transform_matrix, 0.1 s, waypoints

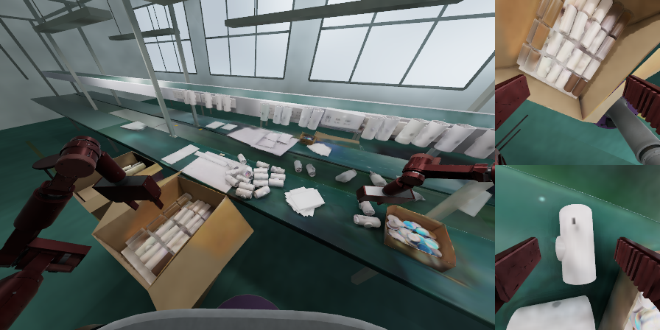R 551 -615 69, 38 -26 -89, -25 -95 17, 70. L 429 404 181, 12 -2 -99, 3 -100 3, 92. Base. Camera 95 -1 648, 79 1 -61, 2 -100 0
right matrix: 0.889 -0.254 0.381 0.551 -0.162 -0.953 -0.257 -0.615 0.429 0.167 -0.888 0.069; gripper: 0.070
left matrix: 0.992 0.030 0.123 0.429 0.033 -0.999 -0.023 0.404 0.122 0.027 -0.992 0.181; gripper: 0.092
base: 0.000 0.000 0.000

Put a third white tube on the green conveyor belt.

right matrix: 0.887 -0.250 0.388 0.557 -0.157 -0.954 -0.256 -0.619 0.434 0.166 -0.886 0.039
left matrix: 0.992 0.030 0.123 0.429 0.034 -0.999 -0.024 0.403 0.122 0.028 -0.992 0.181
